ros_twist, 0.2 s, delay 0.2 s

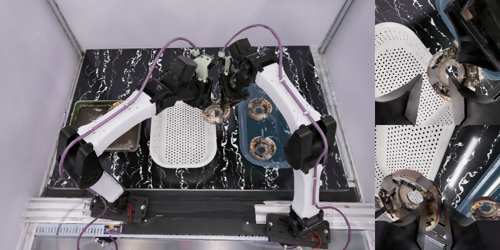R 346 -32 193, 13 41 -90, 46 -83 -31, 23. L 337 41 234, 58 -50 -64, -50 -84 21, 41. Camera -161 -2 973, 47 10 -88, 13 -99 -4

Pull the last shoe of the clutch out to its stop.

right_twist: {linear: {x: 0.003, y: 0.001, z: -0.012}, angular: {x: -0.02, y: 0.06, z: 0.01}}
right_gripper: {position: 0.000}
left_twist: {linear: {x: 0.001, y: -0.001, z: 0.002}, angular: {x: 0.00, y: 0.00, z: 0.00}}
left_gripper: {position: 0.041}
